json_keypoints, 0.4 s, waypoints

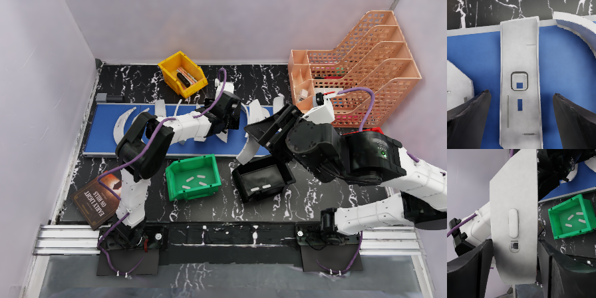R 138 -52 403, 80 44 -40, -5 -62 -78, 46. L 417 17 59, 75 -9 -65, -12 -99 0, 68. Camera -203 36 946, 49 -2 -87, -2 -100 1
{"right": {"points": [41.1, -105.0, 451.5, 139.2, -31.9, 429.0, 136.1, -72.8, 377.8]}, "left": {"points": [326.7, 28.5, 136.9, 411.8, -26.4, 59.0, 422.3, 60.8, 58.6]}}

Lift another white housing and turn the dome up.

{"right": {"points": [41.4, -104.8, 451.4, 138.4, -45.7, 411.4, 137.4, -58.7, 395.2]}, "left": {"points": [319.4, 30.3, 126.8, 402.0, -24.7, 46.2, 412.7, 63.3, 45.8]}}
